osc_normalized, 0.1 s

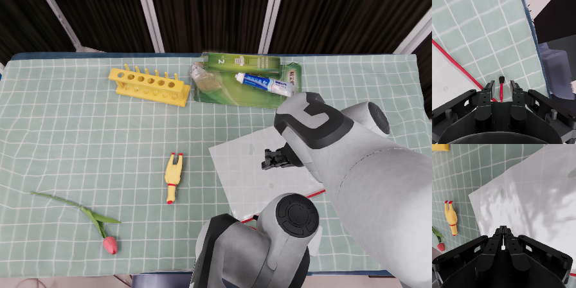R 490 -131 62, -4 49 -87, 8 -87 -49, 1. L 310 -130 44, 0 0 -100, -95 30 0, 31. Camera 236 -8 845, 36 3 -93, 7 -100 0

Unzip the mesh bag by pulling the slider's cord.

[-0.002, -0.006, -0.013, 0.059, 0.006, -0.001, 0.99, 0.004, -0.006, -0.017, 0.006, -0.001, -0.002, 0.27]
